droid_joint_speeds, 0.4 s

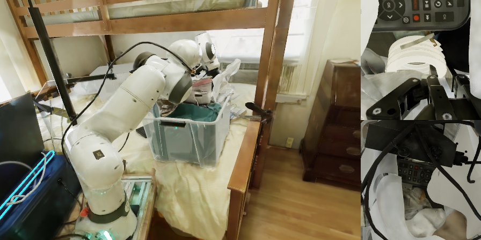R joints 42 54 40 -53 -49 103 112, 684 -441 261, 1 -31 -95, 82 -55 19, 15. Camera -413 -287 672, 88 7 -47, 5 -100 -6

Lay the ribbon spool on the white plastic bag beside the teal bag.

[0.07, -0.28, 0.05, -0.13, 0.06, -0.03, 0.27, 1.00]
